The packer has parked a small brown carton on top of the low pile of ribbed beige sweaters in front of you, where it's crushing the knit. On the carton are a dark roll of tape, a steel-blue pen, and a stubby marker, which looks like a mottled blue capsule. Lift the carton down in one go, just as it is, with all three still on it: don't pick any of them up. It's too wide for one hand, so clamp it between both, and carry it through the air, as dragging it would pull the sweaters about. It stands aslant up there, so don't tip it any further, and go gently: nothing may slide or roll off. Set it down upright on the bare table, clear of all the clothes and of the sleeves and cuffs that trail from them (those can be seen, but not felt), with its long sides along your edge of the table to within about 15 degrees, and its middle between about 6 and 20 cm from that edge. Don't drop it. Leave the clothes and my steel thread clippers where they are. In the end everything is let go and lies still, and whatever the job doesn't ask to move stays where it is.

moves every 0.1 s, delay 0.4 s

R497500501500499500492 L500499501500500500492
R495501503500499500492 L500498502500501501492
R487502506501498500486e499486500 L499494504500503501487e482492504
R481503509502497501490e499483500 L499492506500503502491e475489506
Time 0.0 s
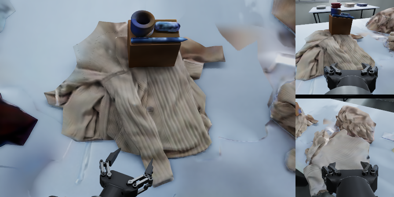C565 R690634283473579555588497548090e674583161 L470668285525557578595499470089e463631145

R474507509501495501486 L496492508500504503486
R469507513502494501491 L497489510500506503490
R459508519503492501487e505494508 L494486514501507504486
R453508522504491501491e506493512 L494484517501507504491e459485521
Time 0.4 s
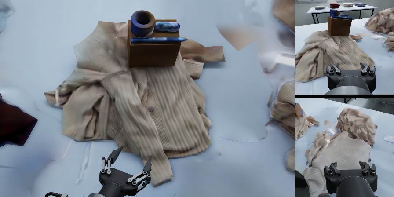C565 R685634286470577556587497550075e674581161 L469666287526558577595501468076e458630147

R446511523503490501494 L492484520500508505495e452479526
R442511526503490502500 L491486520500510506500
R439509528504489502500 L490486522500509505500
R439509528505488502500e514501530 L489485524500509505500e462478533
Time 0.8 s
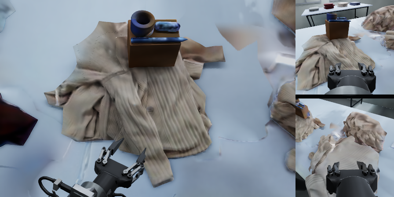C565 R673636292465574557582495557062e676580163 L469661291530558575591504460062e448628153

R439509528505488502500e514501535 L489486524501509506500e462472534
R440512526503489502500 L488489523500509506500
R438510527504488502500 L489490523500509505500
R438510527504488502500 L488489526501509505500
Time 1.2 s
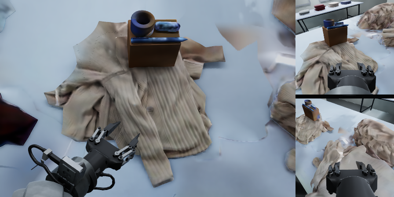C565 R651640303456570556574493567059e680581172 L466655300536561571585511448059e431621165

R438510526504488502500 L488490526500509506500e477474535
R438510526504488503500 L487490527500509506500e479472536
R439511527504489502500 L488493525500509505500
R440512528504489502500 L487494525500509505500
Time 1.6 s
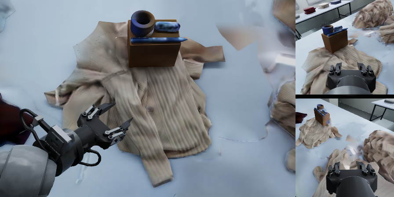C565 R629643315447565554563489577059e686583187 L463650309541563566575517436059e419611179

R438511527504488502500 L487494526500509505500
R439512527504489502500 L487493527501509505500
R438511527504489502500 L487495527500509506500
R439511526504489502500 L488496527500508506500
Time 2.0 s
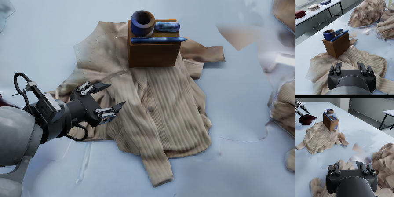C565 R606646326437560549551485584059e688588207 L459646320545566560564523426059e411602194

R439510526504489502500 L488497527500508505500
R439512526504489502500 L488498526500509505500
R438512526504489502500 L488499527500509505500
R438512525504489502500 L489501527499508505500
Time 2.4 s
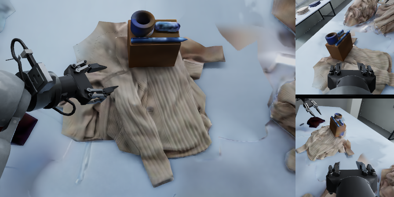C565 R583650338429555543538480590059e685594231 L456643331548569553550528418059e408593209

R438512524504489502500 L490503527499508506500
R439513524504489501500 L490503527500509506500
R441512523503490501500 L492504526500508505500
R443511521503491502500 L492506525499507504500
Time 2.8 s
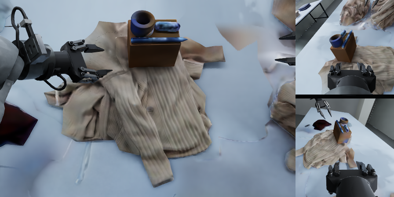C565 R560654349421551536525474593059e675601253 L453642342550572547536532412059e408584224

R449510519504491501500 L496508521499507504500
R453512516503492501500 L496509520500506505500
R458510514502493501500 L500510515500505504500
R462510511502494501500 L502510512499505503500
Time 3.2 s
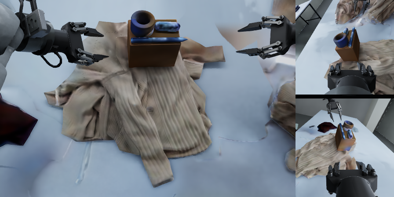C565 R538658360416547527512468594059e659606271 L451642353551576540522534409059e412577240

R468509509502495500500 L504510508499504502500
R472510506501496500500 L505509507500503502500
R478508504501497500500 L505507504500503502500
R482508502501497500500 L504506502500503502500
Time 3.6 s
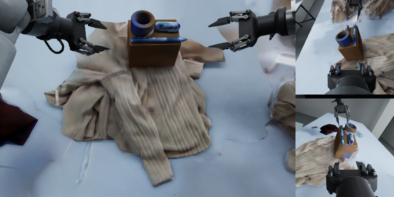C565 R521661367412544520503464593059e643609282 L451645361550579536511535407059e417574251

R488506500 L503505500
R493505499 L502504500
R497504499 L501502500
R500503500
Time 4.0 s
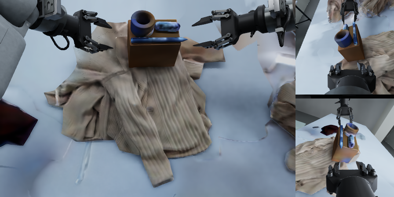C565 R510664369411543516497461592059e632611287 L454648363550580533505536407059e420574256

R500502500
R500502500
R500502500
hold
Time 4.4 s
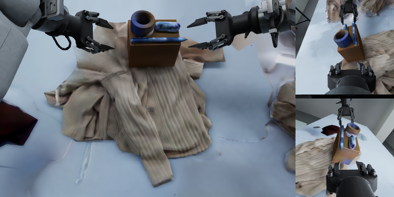C565 R508665369411543515497461592059e629611288 L454648364550580533504536407059e420574256

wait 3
R498501500 L504502500
R495501499 L507504500
R489501497 L514507499
R484500495500499500500 L518508499
R484500494 L518508498
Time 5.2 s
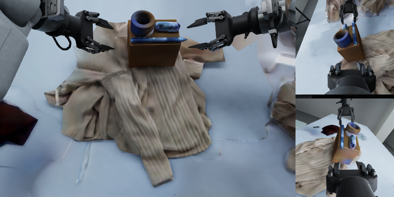C565 R508665369411543515497461592059e629612288 L454649364549580533504536407059e420574256

R487500496 L515507498499501499500
R491500497 L511505499
R492499498 L508502501
R493496498 L507499501
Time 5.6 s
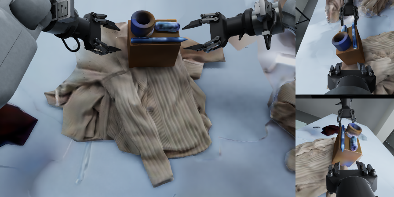C565 R504665368411543515496461592059e627612289 L460651364549580533505536407059e420574257

R493494499 L508499501
R494491499 L508498501
R493490498 L510497501
R493490498 L509497501
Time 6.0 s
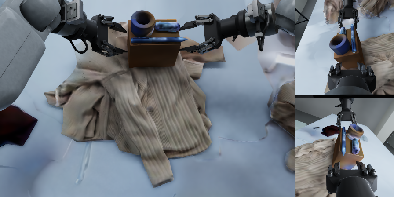C565 R501666368411544515496462592059e625612289 L463653363550581532504535406059e421574258

R493490497 L508497501
R492488497501499500500 L508496500
R492487497 L507495500501501498500
R492481497502498499500 L507492500502501496500
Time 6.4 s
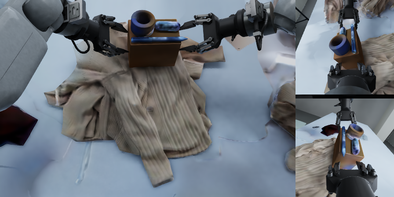C565 R500666368412545515497462593059e624612290 L464653364549581532505534406059e421574258

R491476496502498497500 L506489500502501494500
R491469496503498496500 L505486500503501492500
R490466495504498495500 L503484500503501492500
R489465494503497496500 L503484499502501492500
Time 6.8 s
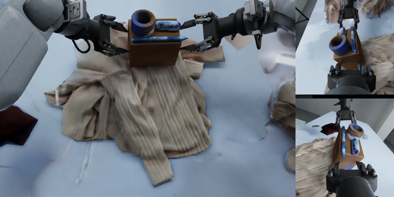C565 R501665368413547516496462592059e624610290 L464653364550580533505535406059e421574258

R489465494503497496500 L504483500502501493500
R488469494503498497500 L503485500502501494500
R488472494503498498500 L503487499502501495500
R489479494502498500500 L504491499502501496500
